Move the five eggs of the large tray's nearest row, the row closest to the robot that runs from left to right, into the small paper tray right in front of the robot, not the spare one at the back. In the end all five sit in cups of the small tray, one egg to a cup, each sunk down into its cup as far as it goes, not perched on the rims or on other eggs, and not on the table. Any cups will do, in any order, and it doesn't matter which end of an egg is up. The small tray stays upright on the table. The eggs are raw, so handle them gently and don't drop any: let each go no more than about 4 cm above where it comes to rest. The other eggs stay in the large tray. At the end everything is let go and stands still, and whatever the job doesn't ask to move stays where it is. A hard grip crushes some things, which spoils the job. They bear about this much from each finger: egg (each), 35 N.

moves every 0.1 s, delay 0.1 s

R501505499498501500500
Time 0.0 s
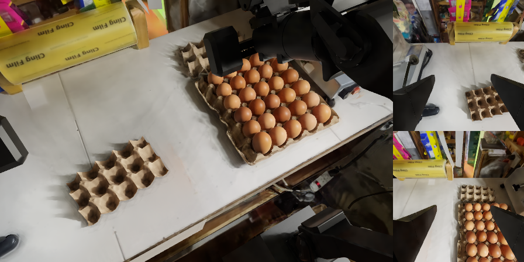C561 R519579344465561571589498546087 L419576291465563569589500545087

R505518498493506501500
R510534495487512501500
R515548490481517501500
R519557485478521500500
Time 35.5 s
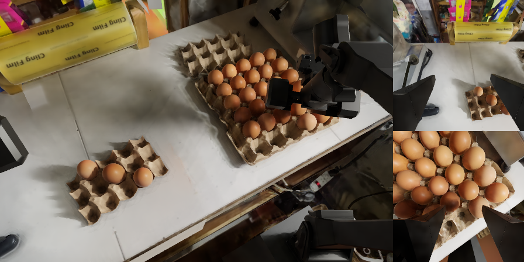C561 R566628339511595531598496479059 L419576291465563569589500545086

R519501493500508500500
R507500497500503500500
hold
hold
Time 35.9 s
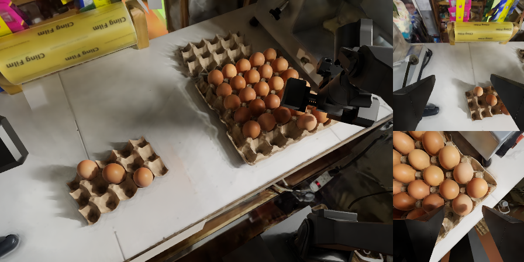C561 R571628337513595530596496471059 L419576291465563569589500545086

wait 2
R500507500
R500512500
R500516499
R500515500
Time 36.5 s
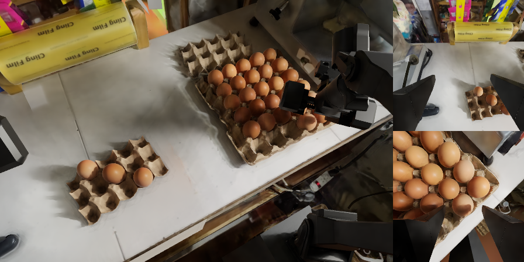C561 R571632337513595530596496471059 L419576291465563569589500545086

R501515500
R501514500
R500509500
R500505500
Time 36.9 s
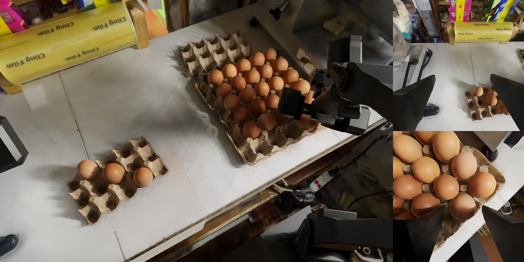C561 R571637337513594530596496471059 L419576291465563569589500545086

R500503500500500500495
R500501500500500500495
R500500500500500500492
R500500500500500500492
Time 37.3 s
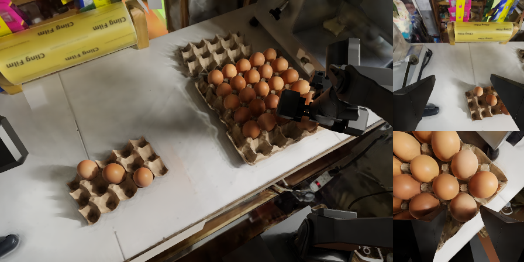C561 R571638337513594530596496471049 L419576291465563569589500545086

R500501500500500500492
R500500500500500500492
R500500500500500500495
R501500500500500500494
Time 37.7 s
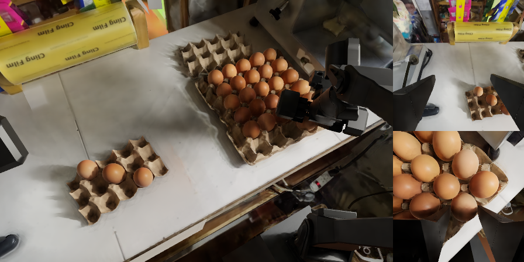C561 R571638337513594530596496471041 L419576291465563569589500545086

R501500500500500500495
R500500500500500500495
R500494500500500500506
R500488500
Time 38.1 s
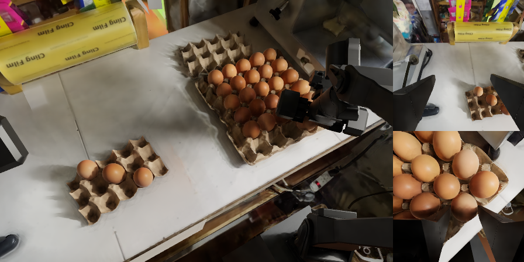C561 R571637337513595530596496471041 L419576291465563569589500545086

R500484500
R500484500
R500484500
R500489500
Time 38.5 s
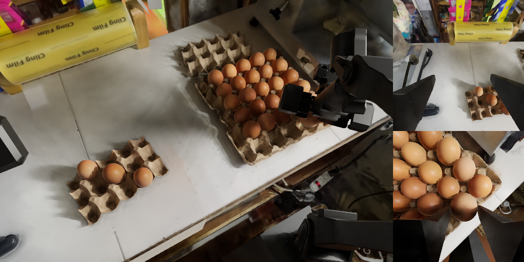C561 R571632337513595530596496471041 L419576291465563569589500545086

R500489501
R500487500
R499484500
R499484500
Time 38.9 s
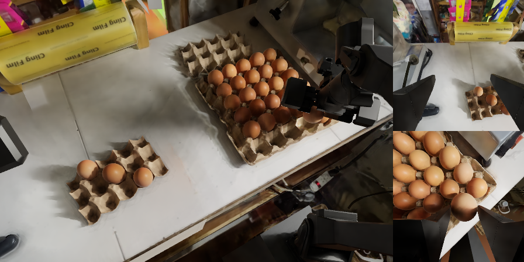C561 R571627337513595530596496471041 L419576291465563569589500545086

R500484500
R500489500
R500495500
R499498500
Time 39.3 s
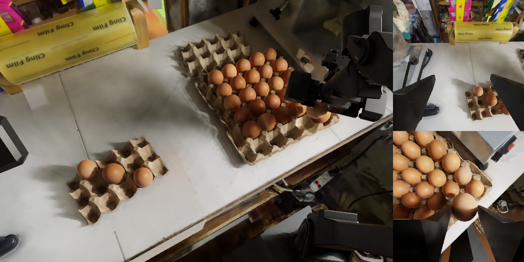C561 R571622337513595530596496471041 L419576291465563569589500545086

hold
hold
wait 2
R497499502500499500500
R488498508500494500500
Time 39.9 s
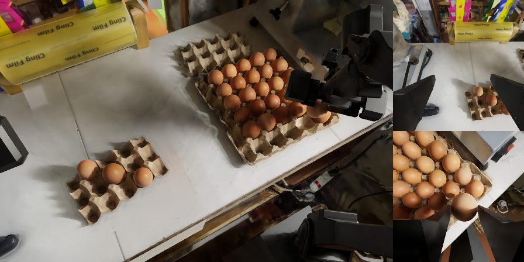C561 R571622337513595530596496472041 L419576291465563569589500545086

R475496515499487500500
R460494521499481500500
R445494524500476500500
R432494524500472500500
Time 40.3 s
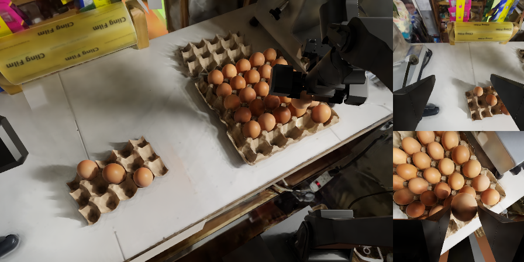C561 R560620343507595531599495491041 L419576291465563569589500545086

R420494520499468500500
R410495514499465500500
R401497503500463500500
R396498491500462500500
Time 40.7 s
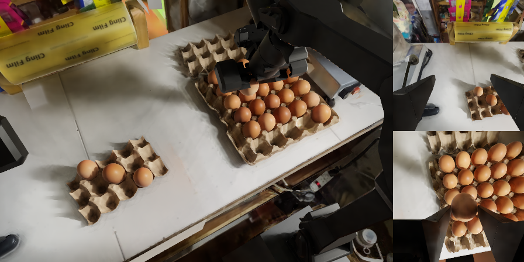C561 R528618350493595531593496535041 L419576291465563569589500545086

R396500479500463500500
R399502468500464501500
R406504459500466501500
R417505454500469500500
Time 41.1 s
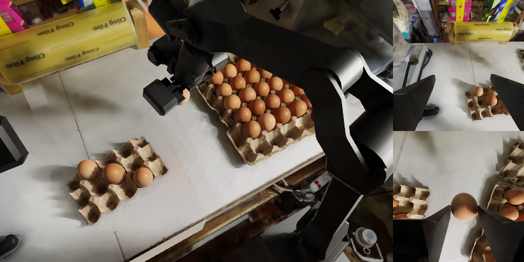C561 R488618341478595523564496576041 L419576291465563569589500545086

R430505453500473500500
R445506456500478500500
R462505465499484500500
R478503478500491500500
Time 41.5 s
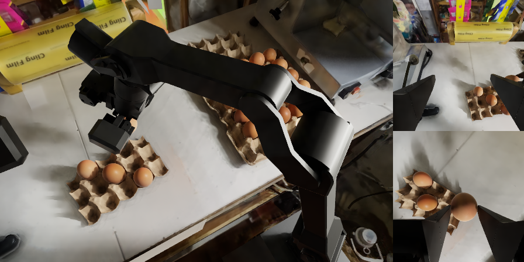C561 R462621323471595514534496594041 L419576291465563569589500545086

R491502492500496500500
R498500499
hold
hold
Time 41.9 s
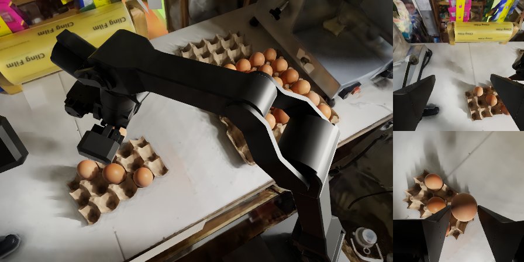C561 R459621320470595512528497596041 L419576291465563569589500545086

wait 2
R500506500
R500512500
R500516499
R501516499
